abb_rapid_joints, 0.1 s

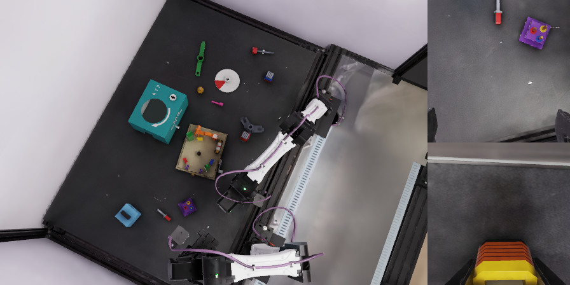R joints 72 137 114 -66 0 -112, 149 135 19, 1 1 -100, -7 100 1, 32. L joints 29 69 79 -84 15 42, 217 373 241, 36 -10 -93, -26 -97 0, 80. Camera 192 275 1369, 9 -20 -98, -90 -43 0
T_ROB_R: MoveAbsJ [71.6,136.6,113.6,-66.1,0.1,-112.5], vmax, fine, tool0;
T_ROB_R: g_MoveTo 31.7;
T_ROB_L: MoveAbsJ [29.2,68.8,78.7,-83.5,15.0,41.5], vmax, fine, tool0;
T_ROB_L: g_MoveTo 79.9;

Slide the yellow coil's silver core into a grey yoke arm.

T_ROB_R: MoveAbsJ [71.8,136.5,115.6,-68.5,0.5,-111.9], vmax, fine, tool0;
T_ROB_R: g_MoveTo 0.0;
T_ROB_L: g_MoveTo 80.3;
